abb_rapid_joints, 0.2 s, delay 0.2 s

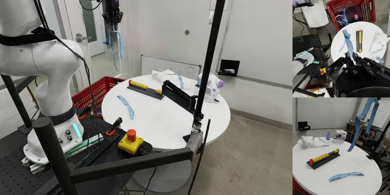R joints 45 -7 -28 -119 -4 113 119, 504 136 494, 0 1 -100, 98 -18 0, 19. Camera -259 -560 687, 71 45 -54, 53 -85 0
MoveAbsJ [44.9,-6.9,-28.3,-118.6,-4.2,112.6,119.4], vmax, fine, tool0;
g_MoveTo 19.1;

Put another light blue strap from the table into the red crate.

MoveAbsJ [45.0,-6.8,-28.3,-118.9,-4.2,112.8,120.3], vmax, fine, tool0;
g_MoveTo 0.4;
